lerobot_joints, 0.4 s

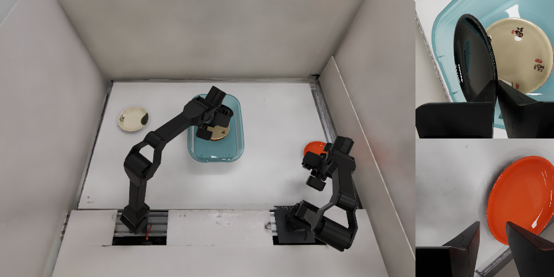R joints -31 66 35 -37 1 -89, 211 -431 66, 33 -20 -92, 79 -48 39, 26. L joints -39 114 97 -42 -9 75, 411 14 148, 51 -19 -84, -79 30 -54, 1. Camera -143 38 948, 49 0 -87, -1 -100 0
{"right_j1.pos": -30.5, "right_j2.pos": 65.7, "right_j3.pos": 35.0, "right_j4.pos": -36.6, "right_j5.pos": 0.5, "right_j6.pos": -88.9, "right_grip.pos": 31, "left_j1.pos": -38.6, "left_j2.pos": 113.7, "left_j3.pos": 97.4, "left_j4.pos": -42.1, "left_j5.pos": -9.5, "left_j6.pos": 74.9, "left_grip.pos": 2}

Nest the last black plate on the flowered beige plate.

{"right_j1.pos": -30.4, "right_j2.pos": 68.2, "right_j3.pos": 33.1, "right_j4.pos": -32.2, "right_j5.pos": 1.0, "right_j6.pos": -88.5, "right_grip.pos": 31, "left_j1.pos": -39.3, "left_j2.pos": 110.1, "left_j3.pos": 85.8, "left_j4.pos": -34.3, "left_j5.pos": -9.6, "left_j6.pos": 74.1, "left_grip.pos": 0}
